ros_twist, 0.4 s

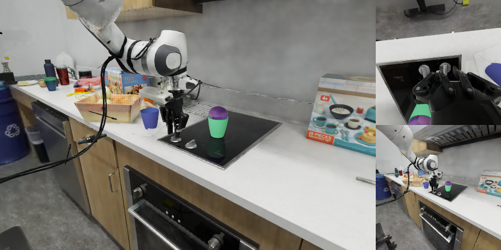R 675 137 31, -1 3 -100, 12 99 3, 37. Camera 163 -372 351, 70 60 -37, 65 -76 0

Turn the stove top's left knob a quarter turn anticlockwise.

twist: {linear: {x: 0.000, y: 0.000, z: -0.005}, angular: {x: 0.00, y: 0.00, z: 0.00}}
gripper: {position: 0.037}
